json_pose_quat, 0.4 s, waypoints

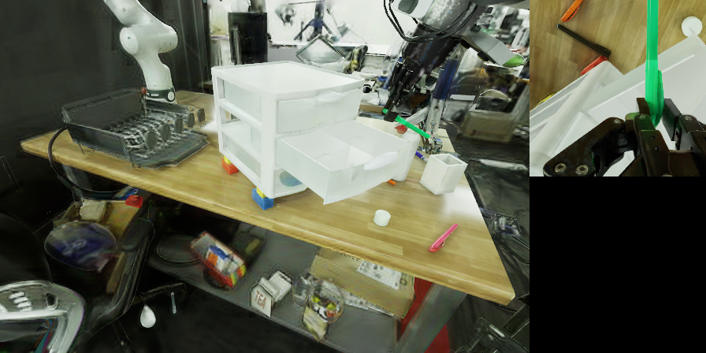R 538 41 260, 26 4 -96, -83 52 -21, 15. Camera 177 527 438, 75 -39 -54, -45 -89 2
{"arm": {"position": [0.538, 0.041, 0.260], "rotation": [0.125, -0.489, 0.862, -0.048], "gripper": 0.015}}

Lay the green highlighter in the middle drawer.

{"arm": {"position": [0.518, 0.179, 0.275], "rotation": [-0.014, -0.622, 0.773, -0.128], "gripper": 0.000}}
